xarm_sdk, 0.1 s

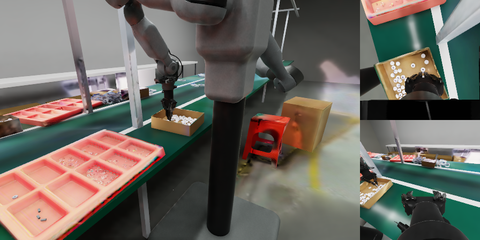R 297 -453 160, 76 30 -58, 36 -93 -1, 89. L 318 -15 20, 0 1 -100, 98 -22 0, 10. Camera -252 745 379, 51 -78 -36, -84 -55 -1
right.set_servo_cartesian([297.4, -453.0, 159.6, -179.1, -54.5, 20.3])
right.set_gripper_position(850)
left.set_servo_cartesian([317.9, -15.2, 20.1, 179.9, -0.4, 77.4])
left.set_gripper_position(99)

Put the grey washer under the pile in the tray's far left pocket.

left.set_servo_cartesian([318.2, -18.7, 26.3, 179.6, -0.2, 77.4])
left.set_gripper_position(0)
